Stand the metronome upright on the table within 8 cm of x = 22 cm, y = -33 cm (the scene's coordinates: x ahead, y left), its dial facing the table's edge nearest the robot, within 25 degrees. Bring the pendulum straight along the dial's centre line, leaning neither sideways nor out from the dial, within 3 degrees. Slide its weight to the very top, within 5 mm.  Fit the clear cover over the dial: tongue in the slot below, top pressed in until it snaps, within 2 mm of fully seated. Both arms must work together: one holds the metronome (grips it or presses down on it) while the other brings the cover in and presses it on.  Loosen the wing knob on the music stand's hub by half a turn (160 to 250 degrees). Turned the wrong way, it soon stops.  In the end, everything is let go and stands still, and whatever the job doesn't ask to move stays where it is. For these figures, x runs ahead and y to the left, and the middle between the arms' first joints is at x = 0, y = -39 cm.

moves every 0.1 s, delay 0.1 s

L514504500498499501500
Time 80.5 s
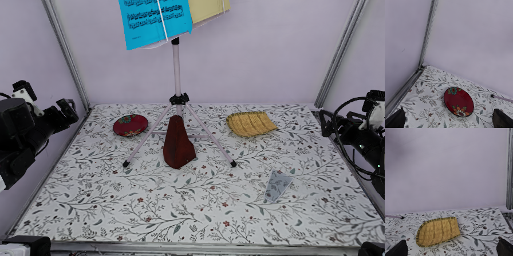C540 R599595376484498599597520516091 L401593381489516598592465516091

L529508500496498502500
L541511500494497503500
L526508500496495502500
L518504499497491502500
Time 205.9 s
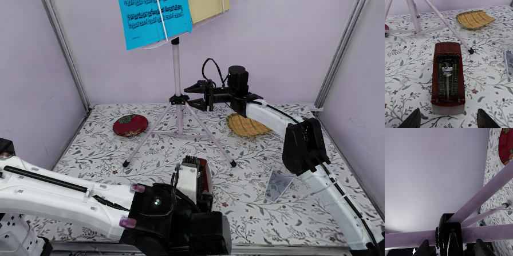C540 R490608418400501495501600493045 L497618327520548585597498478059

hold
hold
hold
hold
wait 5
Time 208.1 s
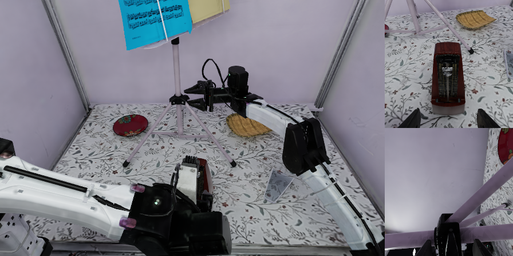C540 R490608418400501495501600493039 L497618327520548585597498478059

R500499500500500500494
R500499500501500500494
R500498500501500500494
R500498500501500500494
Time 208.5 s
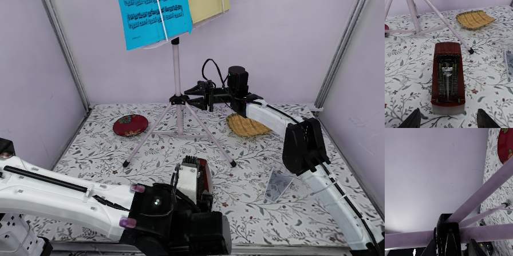C540 R490608418400501495501600493031 L497618327520548585597498478059

R500498500501500501494
R500497500501500501494
R500497500502500501494
R500497500502500501494
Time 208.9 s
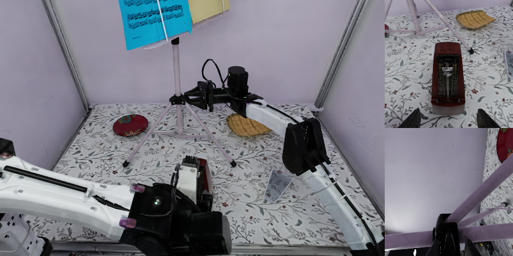C540 R490608418400501495502600492022 L497618327520548585597498478059

R500497500501500501494
R500497500501500501494
R500498500501500501494
R500499500501500500494
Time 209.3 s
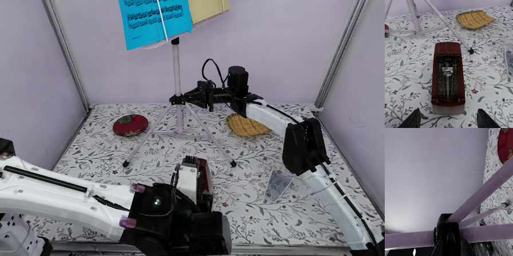C540 R490608418400501495501600493014 L497618327520548585597498478059

R500500500500500500495
R500500500499500500495
R500500500499500500495
R500500500500500500495
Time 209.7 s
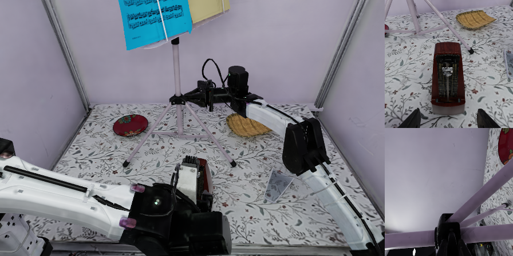C540 R490608418400501495501600493009 L497618327520548585597498478059

R500500500500500500495
R500500500501500500495
R500500500523500501507
R500499500546500503500
R500500500566500504500
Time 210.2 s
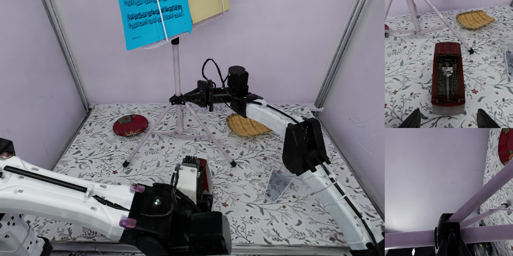C540 R490608418400501495501600504009 L497618327520548585597498478059

R500500500578500504500
R500499500584500505507
R500499500587500505500
R500499500566500504500
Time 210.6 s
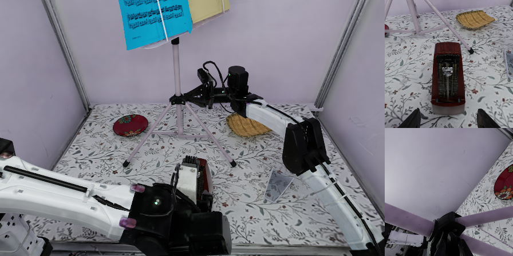C540 R490608418400501495497575566012 L497618327520548585597498478059

R500499500545500503507
R500499500526500502500
R500499500516500501500
R500499500511500501500
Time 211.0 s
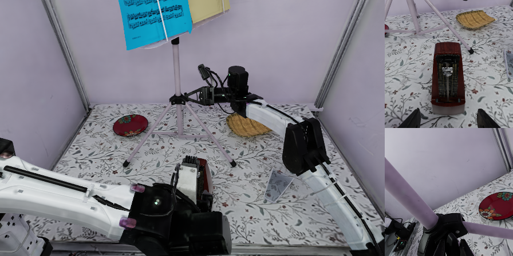C540 R490608418400501494496551586013 L497618327520548585597498478059

R500499500508500501500
R500499500505500501500
R500499500503500500500
hold
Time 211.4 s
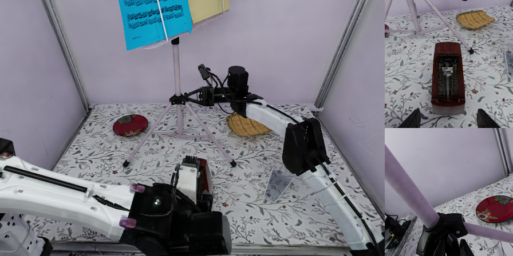C540 R490608418400501494495545589013 L497618327520548585597498478059

hold
hold
hold
hold
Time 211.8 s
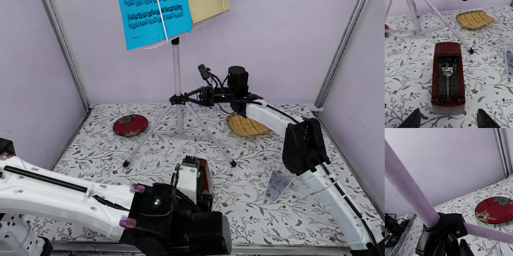C540 R490608418400501494495544590013 L497618327520548585597498478059

hold
hold
hold
hold
hold
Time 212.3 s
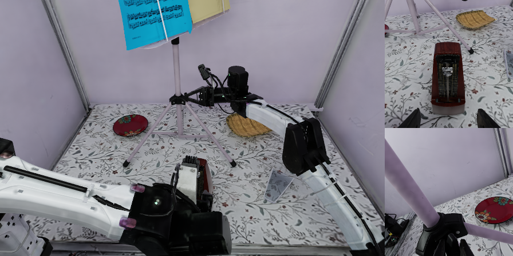C540 R490608418400501494495544590013 L497618327520548585597498478059

hold
hold
hold
hold
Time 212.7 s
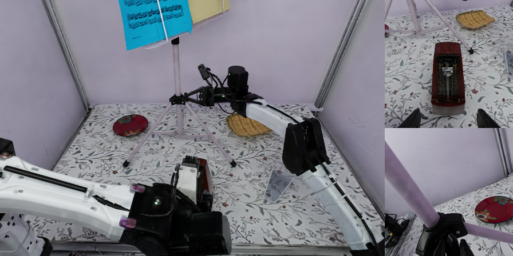C540 R490608418400501494496544590013 L497618327520548585597498478059

hold
hold
hold
hold
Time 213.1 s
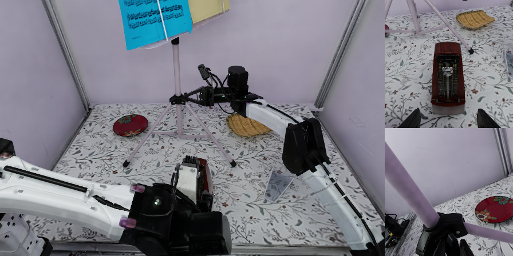C540 R490608418400501494496544589013 L497618327520548585597498478059

hold
hold
hold
hold
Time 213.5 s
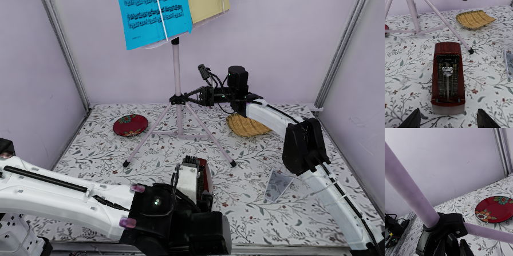C540 R490608418400501494496544589013 L497618327520548585597498478059

hold
hold
hold
hold
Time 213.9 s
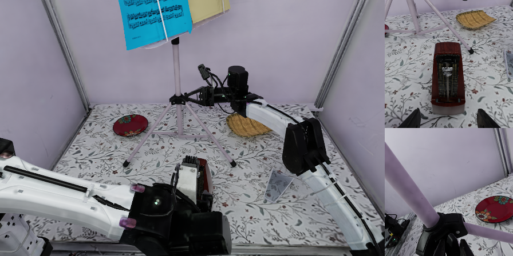C540 R490608418400501494496545589013 L497618327520548585597498478059

hold
hold
hold
hold
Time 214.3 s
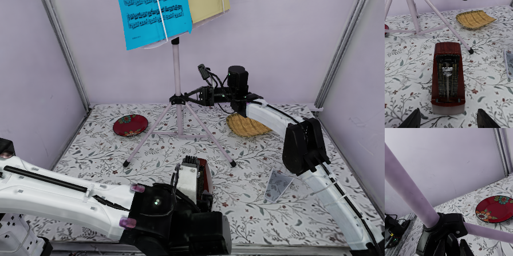C540 R490607418400501494496545589013 L497618327520548585597498478059

hold
hold
hold
hold
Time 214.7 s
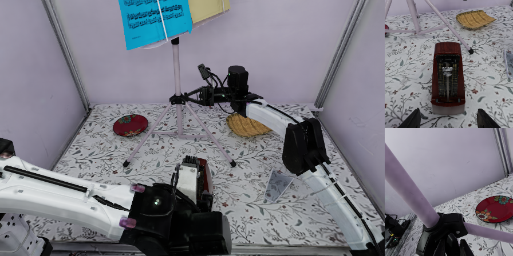C540 R490607418400501494496545589013 L497618327520548585597498478059

hold
hold
hold
hold
hold
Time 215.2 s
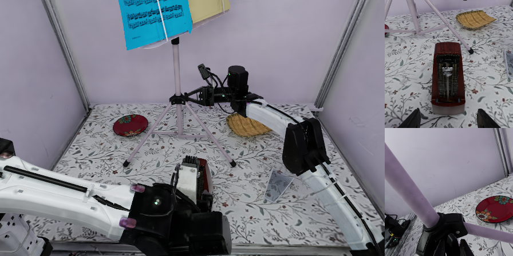C540 R490607418400501494496545589013 L497618327520548585597498478059

hold
hold
hold
hold
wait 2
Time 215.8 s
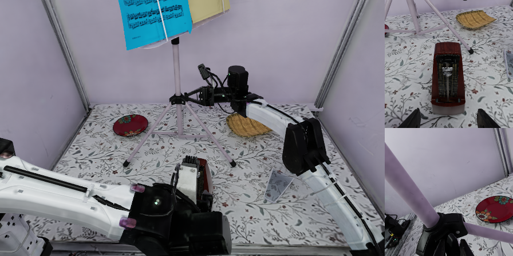C540 R490607418400501494496545589013 L497618327520548585597498478059

hold
hold
hold
hold
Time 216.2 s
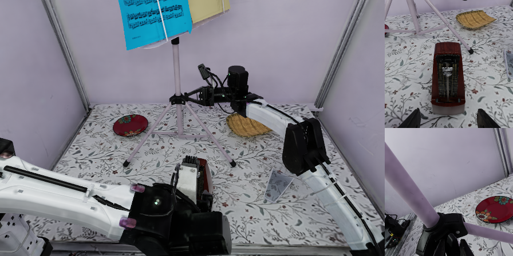C540 R490607418400501494496545589013 L497618327520548585597498478059

hold
hold
hold
hold
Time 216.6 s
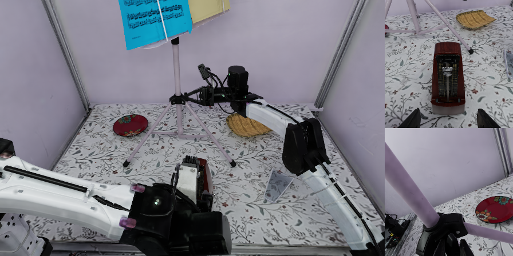C540 R490607418400501494496545589013 L497618327520548585597498478059

hold
hold
hold
hold
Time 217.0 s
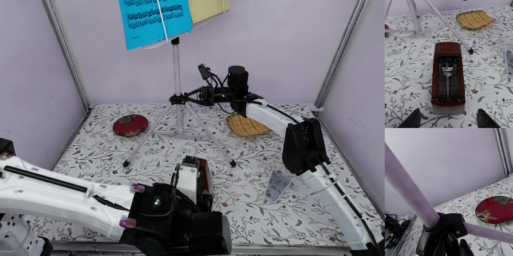C540 R490607418400501494495545589013 L497618327520548585597498478059

hold
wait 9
R500500500500500500514
R500500500500500500509
R500502500499500500506
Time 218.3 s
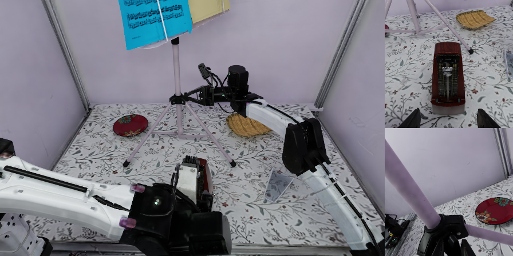C540 R490605418400500494495542591019 L497618327520548585597498478059

R500514500494500497500
R500515500494499497500
R500515500493499497500
R500514500494499497500
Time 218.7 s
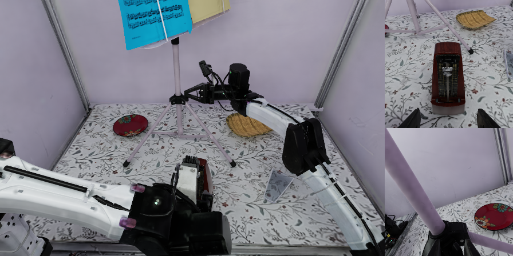C540 R490604418400499495495539592022 L497618327520548585597498478059

R514514505494500497500
R527513510494500497500
R538510510491504495500
R545495508492509494500
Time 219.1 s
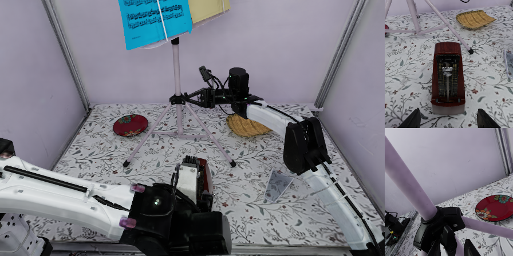C540 R494612419400502493494547588022 L497618327520548585597498478059

R546486503491514491508
R541479498492516489508
R536483495491517488511
R535496495488518486506
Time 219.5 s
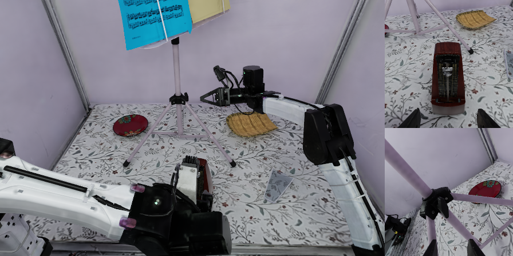C540 R507607418401511505510556582031 L497618327520548585597498478059

R537509497484520484509
R540515499483521483506
R540517497482521483509
R540515494482520483506
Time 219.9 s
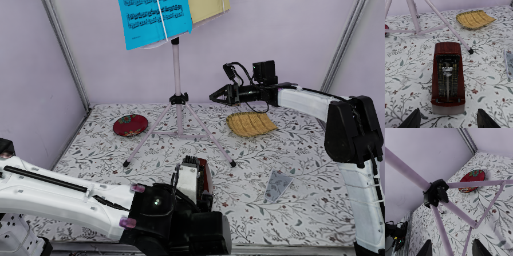C540 R516609415405527518532564570042 L497618327520548585597498478059

R539515490483520483509
R539517487483520483506
R538521483482520483507
R538522482481521483500
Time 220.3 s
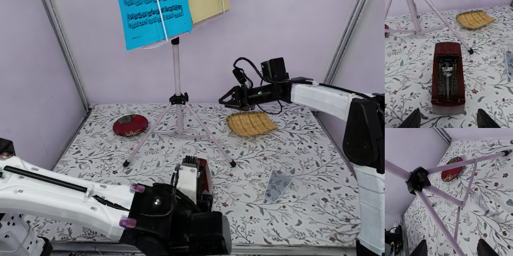C540 R526612410415544528552567553051 L497618327520548585597498478059

R537525480481521483507
R537527478481521483505
R536530475480521483507
R534530473480521483500
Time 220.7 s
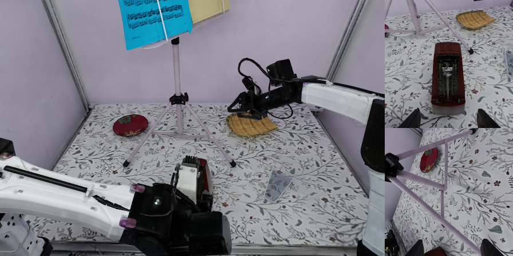C540 R535618402428561533570564532059 L497618327520548585597498478059

R533531471481521483506
R532531469481521483500
R531530468481521483507
R529529467481521484505
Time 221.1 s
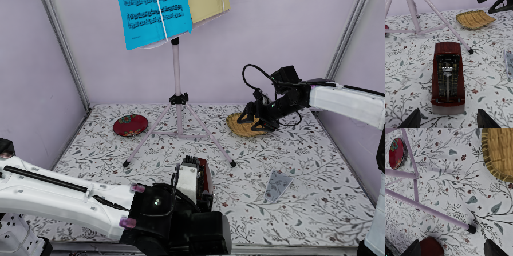C540 R545625394445577533582556508066 L497618327520548585597498478059

R530530466481521483507
R532531465481522483500
R532530465481521483507
R532530465481521483500
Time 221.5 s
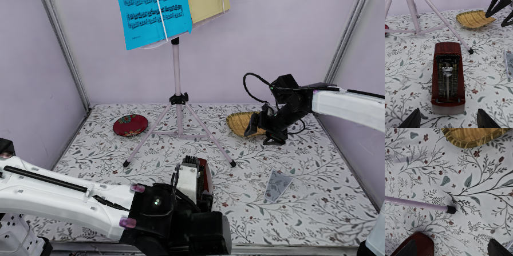C540 R551632385460587528588545487073 L497618327520548585597498478059

R532529464481521482506
R533529463481521482500
R525521472486516486500
R524518473487515486505
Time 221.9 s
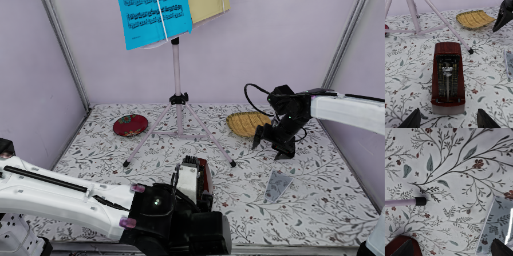C540 R559641374478596516589527464079 L497618327520548585597498478059

R523516475488514487505
R522517474488514487500
R519514479490511489500
R517512481491510490500
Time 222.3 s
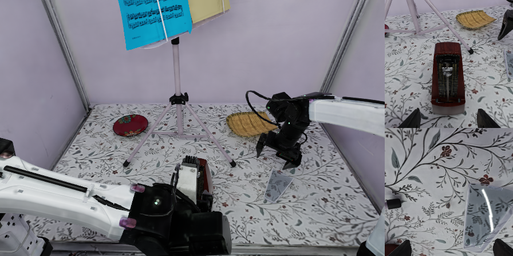C540 R563644370486598511587518454083 L497618327520548585597498478059

R515511483492508491500
R515512482491508491500
R514511483492507491500
R514511484492506491500
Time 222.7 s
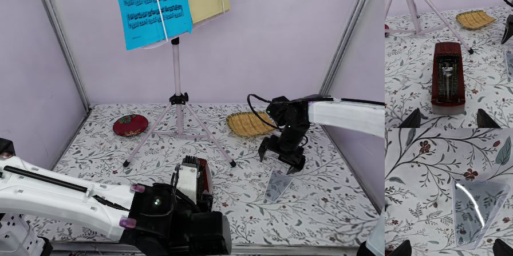C540 R566646366491599506584511447083 L497618327520548585597498478059

R513511484492506491500
R513512484492506491500
R513512484492506491500
R512511486493505492500
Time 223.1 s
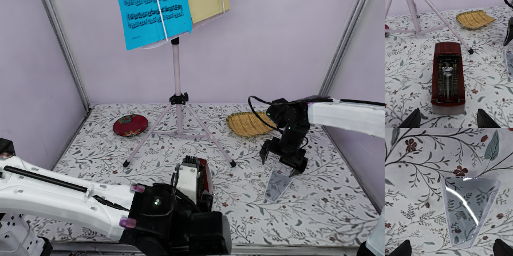C540 R567647364494600504582507444083 L497618327520548585597498478059

R511510488493503493500
R509508490494503494500
R509508491495502494500
R508508491495502494500
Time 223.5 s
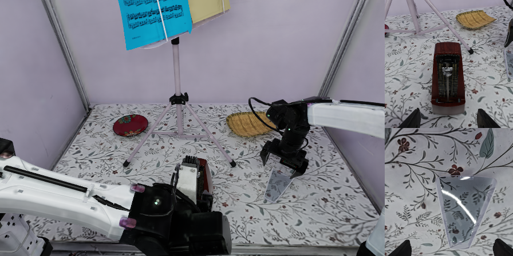C540 R568647364495600503582506443083 L497618327520548585597498478059

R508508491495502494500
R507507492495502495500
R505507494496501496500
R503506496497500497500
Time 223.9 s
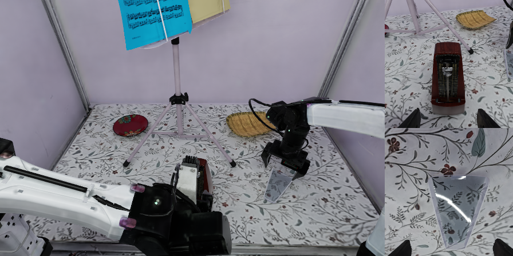C540 R569648362499600500581501441083 L497618327520548585597498478059

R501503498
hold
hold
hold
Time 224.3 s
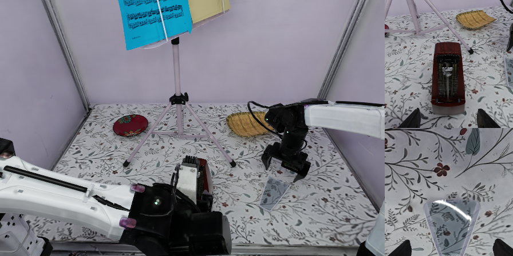C540 R570649361500600499581499441083 L497618327520548585597498478059

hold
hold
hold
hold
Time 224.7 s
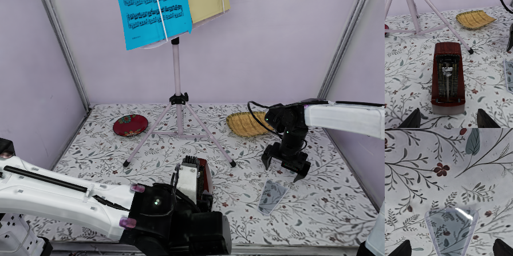C540 R570649361500600499581499441083 L497618327520548585597498478059

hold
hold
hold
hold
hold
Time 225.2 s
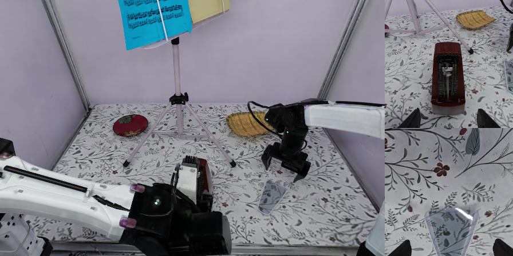C540 R570649361500600499581499441083 L497618327520548585597498478059

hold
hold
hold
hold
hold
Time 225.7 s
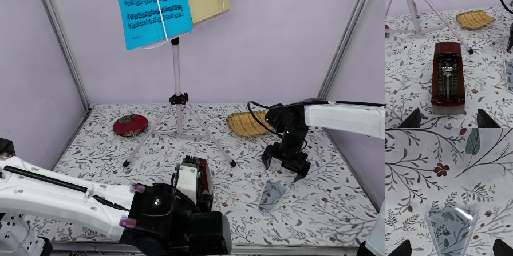C540 R570649361500600499581499441083 L497618327520548585597498478059

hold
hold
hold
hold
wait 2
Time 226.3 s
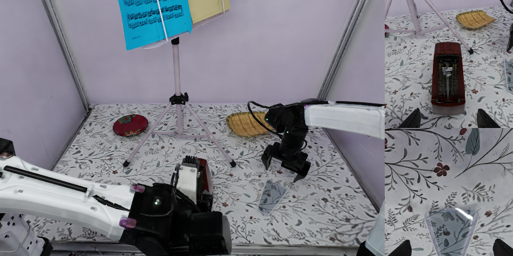C540 R570649361500600499581499441083 L497618327520548585597498478059

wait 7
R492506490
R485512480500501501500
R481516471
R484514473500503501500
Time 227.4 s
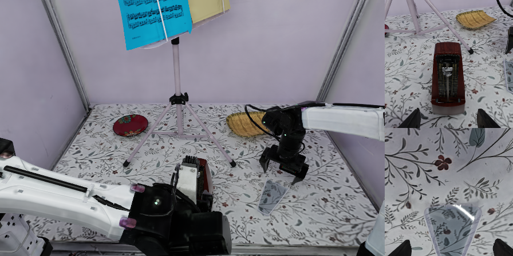C540 R567653356502600496582496444083 L497618327520548585597498478059

R490511486503505502500
R495511496504505502500
R498513498503504502500
R499513498503503502500
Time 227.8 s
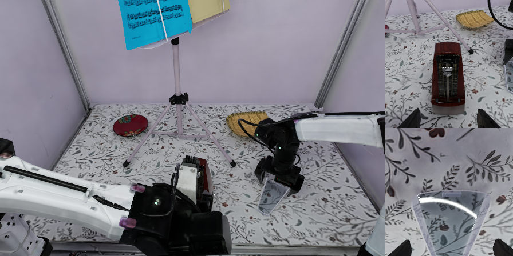C540 R564656353502600496582496442083 L497618327520548585597498478059

R499513498502503501500
R499512498
R499512498
R500514496
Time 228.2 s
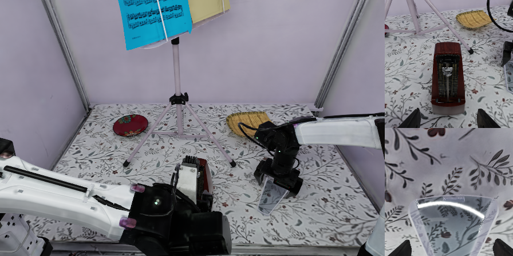C540 R564659353500600498581499441083 L497618327520548585597498478059

R501516495
R501513495
R501510496
R501507495
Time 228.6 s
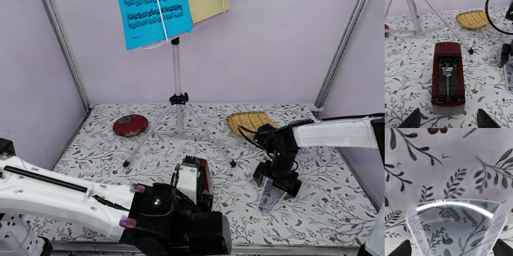C540 R563661353500600499581499441083 L497618327520548585597498478059

R502507495
R502507494
R503507494
R502506495
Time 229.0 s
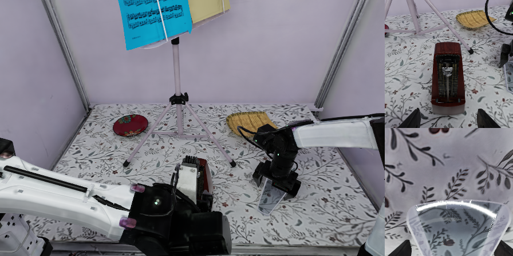C540 R563662353500600499581499441083 L497618327520548585597498478059

R501503497
hold
hold
hold
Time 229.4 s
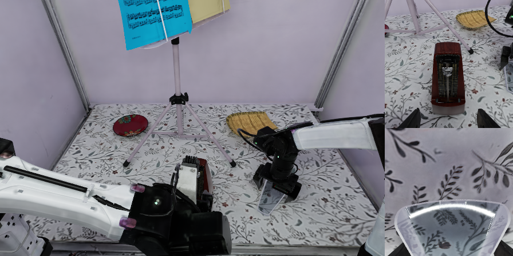C540 R563663352501600498580499440083 L497618327520548585597498478059

hold
R501500500500500500495
R501500500500500500495
R501500500500500500494
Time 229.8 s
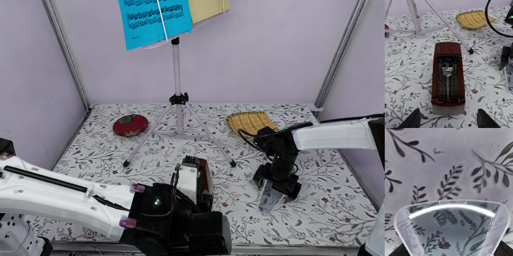C540 R563663352501600498580499440079 L497618327520548585597498478059

R501499500500500500494
R501499500500500500494
R501499500500500500494
R501499500500500500494
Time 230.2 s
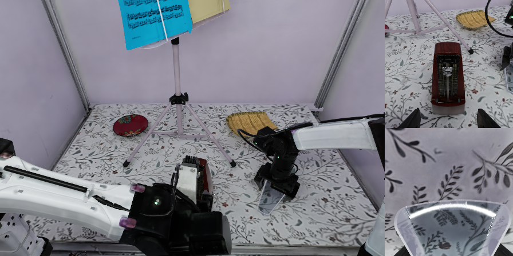C540 R563663352500600499580499440072 L497618327520548585597498478059

R501499500500500500494
R501499500500499500494
R500499500500499500494
R500499500500499500495
